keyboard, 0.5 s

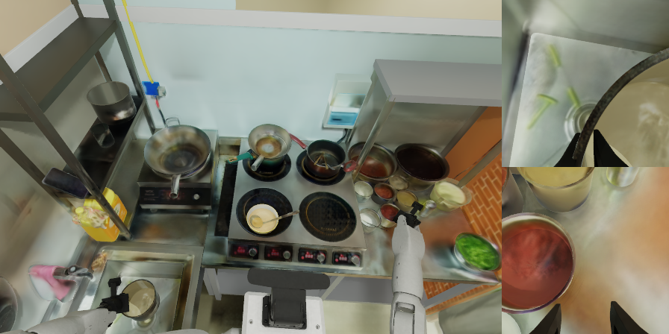R 808 1210 665, 46 76 47, 73 -2 -68, 34. L -537 1276 308, -8 85 52, 99 0 15, 9. Camera 1209, 1 77 64, 100 -2 0

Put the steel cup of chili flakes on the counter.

R> a1 r4 w3 L> d2 x9
